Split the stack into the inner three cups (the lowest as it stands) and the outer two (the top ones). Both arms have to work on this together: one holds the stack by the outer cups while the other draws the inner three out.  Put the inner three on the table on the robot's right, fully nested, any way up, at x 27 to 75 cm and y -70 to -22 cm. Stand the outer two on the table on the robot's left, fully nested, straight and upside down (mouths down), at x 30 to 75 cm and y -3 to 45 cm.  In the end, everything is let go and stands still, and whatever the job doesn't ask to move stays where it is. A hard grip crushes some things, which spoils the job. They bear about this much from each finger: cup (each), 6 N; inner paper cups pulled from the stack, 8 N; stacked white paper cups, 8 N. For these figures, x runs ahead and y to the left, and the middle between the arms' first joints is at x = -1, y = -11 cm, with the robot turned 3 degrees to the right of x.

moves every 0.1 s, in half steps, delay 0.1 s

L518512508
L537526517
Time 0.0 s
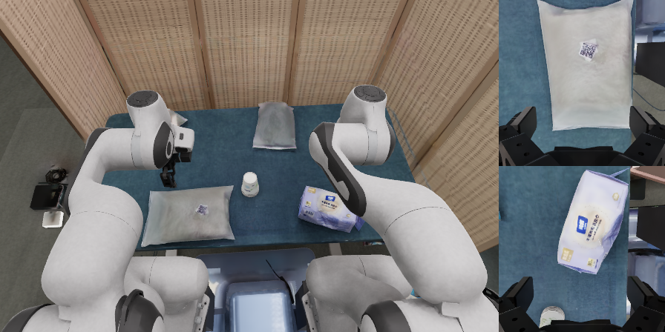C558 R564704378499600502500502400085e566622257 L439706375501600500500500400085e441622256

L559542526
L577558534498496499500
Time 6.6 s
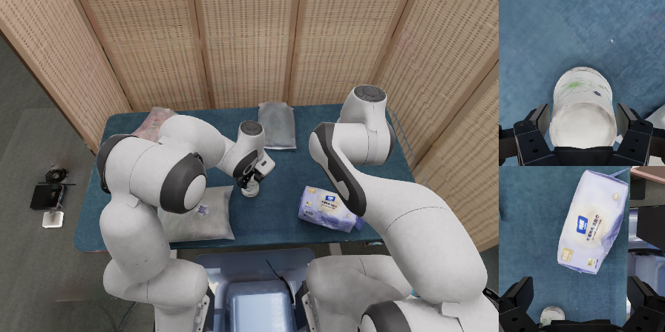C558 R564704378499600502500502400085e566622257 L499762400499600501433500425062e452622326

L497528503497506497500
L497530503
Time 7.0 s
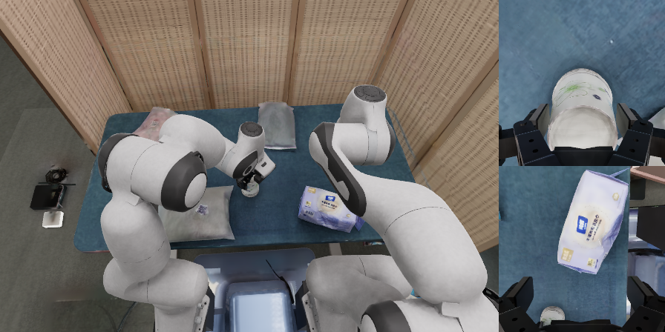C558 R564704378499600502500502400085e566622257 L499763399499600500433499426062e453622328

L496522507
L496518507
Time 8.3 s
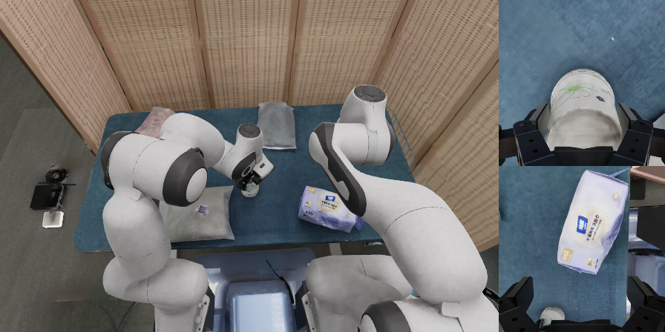C558 R564704378499600502500502400085e566622257 L499766400500600500431500427062e452624330

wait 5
R491504508503496509500 L501490498
R480508516507492517500 L501482498
R463516530511486531500 L501464498501500492500
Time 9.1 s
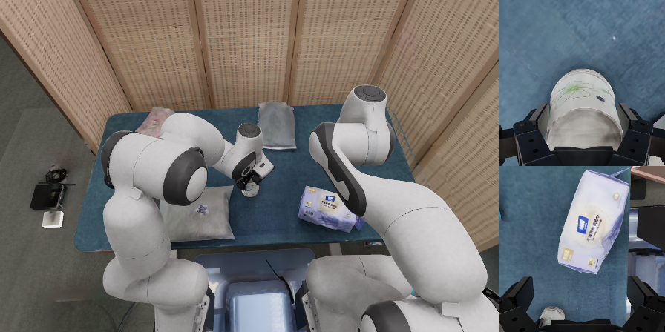C558 R564704378498600502500502400085e567622257 L499766401500600500431500427063e452624331

R449524540513480542500 L501448496502498482500
R440532545514478547500 L503432492503498467500
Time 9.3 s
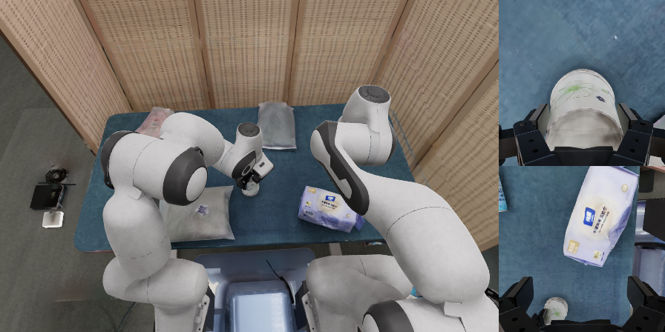C558 R562704380491599506503506400085e568622257 L499766401502600499431501428063e452624331

R437536549515476549500 L497418491506498458500
R435538550515476549500 L490410486509498454500
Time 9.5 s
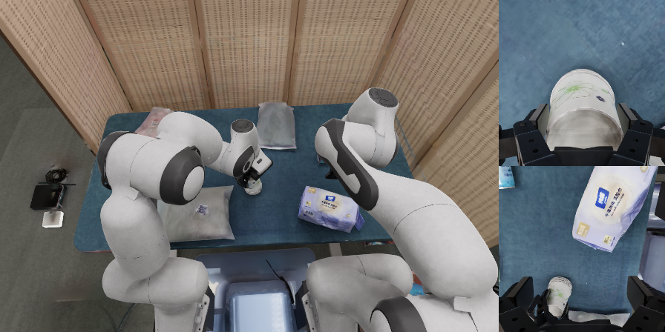C558 R558705383483598508505509401085e570622258 L501764402509600498431505427063e451624331

R436538552515476549500 L480408478511498455500
R436538552515476549500 L480412472511498455500
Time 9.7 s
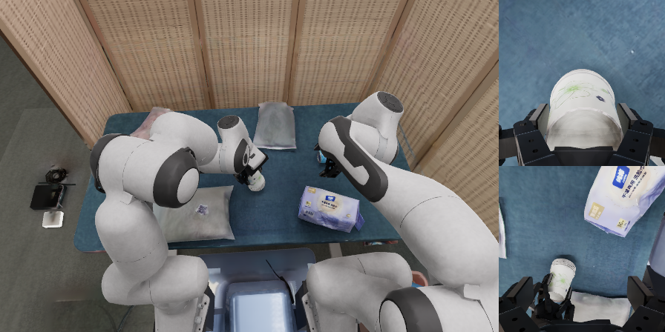C558 R552707387467594512510516402085e575620262 L502758404527596498434517427063e448622327

R438536553516476547500 L481414468508498456500
R440536554516476547500 L484416467506498456500
